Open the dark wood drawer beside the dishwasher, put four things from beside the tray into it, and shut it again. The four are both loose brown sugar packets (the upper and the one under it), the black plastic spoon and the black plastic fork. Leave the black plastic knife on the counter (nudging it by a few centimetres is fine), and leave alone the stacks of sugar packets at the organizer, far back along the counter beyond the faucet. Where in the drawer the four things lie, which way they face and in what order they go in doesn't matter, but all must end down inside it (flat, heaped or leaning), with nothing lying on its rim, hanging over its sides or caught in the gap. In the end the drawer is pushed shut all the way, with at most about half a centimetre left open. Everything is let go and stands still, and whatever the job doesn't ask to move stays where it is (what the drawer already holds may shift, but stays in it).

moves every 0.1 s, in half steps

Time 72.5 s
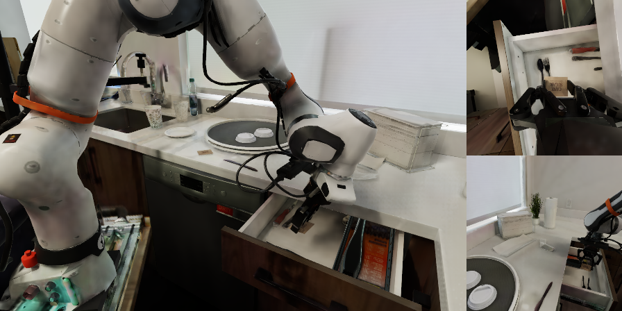C524 R546624403476595521565500576058e468488376

R558590477496498495490
R552568485496498495490
R547558490498498494490
R543548496
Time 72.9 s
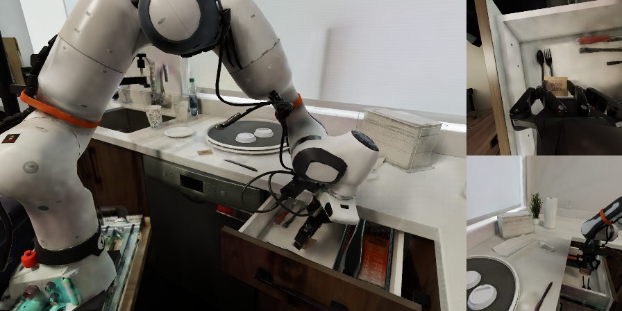C524 R548636401475595519565501576058e475494377

R539542497
R537538497
R535534498
R535528500
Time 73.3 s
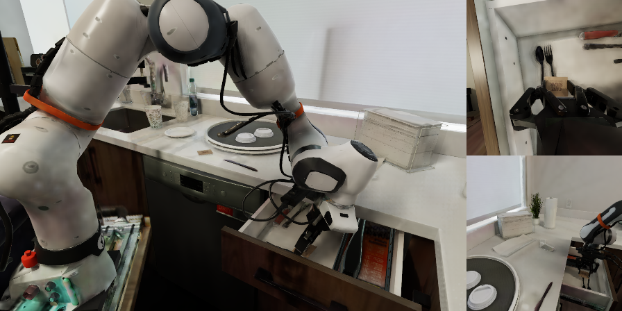C524 R548641401475595519565501576058e477498377

R534524500
R534522500
R533522499
R533522499
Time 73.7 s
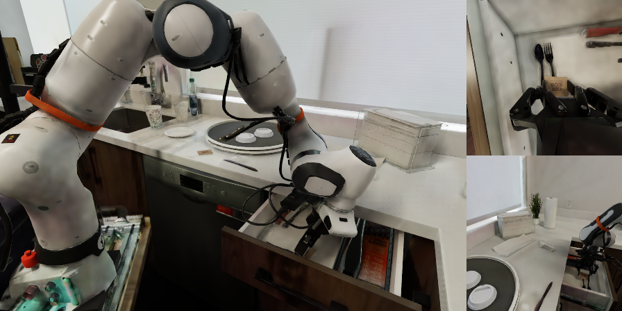C524 R549644401475595519565501576058e479499378

R533516499
R533512499
R534506500498500494520
R534504500498500494520
